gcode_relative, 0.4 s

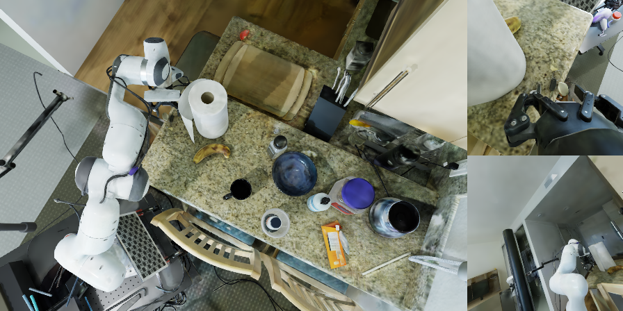R 495 384 20, -28 -43 -86, -85 53 1, 84. Camera 477 -153 1274, 12 18 -98, 84 -54 1

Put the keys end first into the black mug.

G91 G1 X-0.1 Y-0.3 Z-10.7 A0.0 B0.4 C-0.3 S83.8
